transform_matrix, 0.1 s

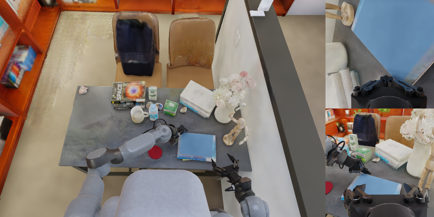R 302 -326 235, 80 23 -55, 28 -96 0, 89. L 526 -189 27, 34 -58 -74, -37 64 -68, 0. Camera 45 -37 1296, 45 1 -89, 1 -100 0
right matrix: 0.532 0.277 0.800 0.302 0.157 -0.961 0.228 -0.326 0.832 0.005 -0.555 0.235; gripper: 0.089
left matrix: -0.865 -0.371 0.337 0.526 -0.502 0.637 -0.585 -0.189 0.002 -0.675 -0.738 0.027; gripper: 0.000

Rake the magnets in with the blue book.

left matrix: -0.868 -0.366 0.336 0.504 -0.496 0.636 -0.591 -0.183 0.003 -0.680 -0.733 0.031
